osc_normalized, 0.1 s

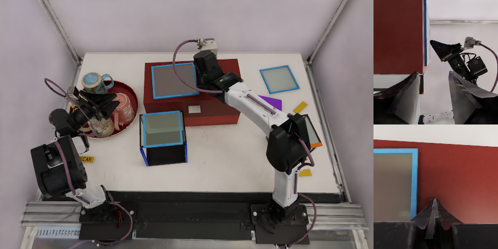R 468 -36 216, 85 11 -52, 13 -99 0, 0. L 355 287 220, 80 -60 0, 1 1 100, 41. Camera -174 9 981, 49 2 -87, 1 -100 -1

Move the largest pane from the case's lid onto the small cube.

[0.000, 0.000, 0.000, 0.000, 0.000, 0.000, 1.00, -0.002, -0.008, -0.008, -0.001, 0.003, -0.013, 0.06]
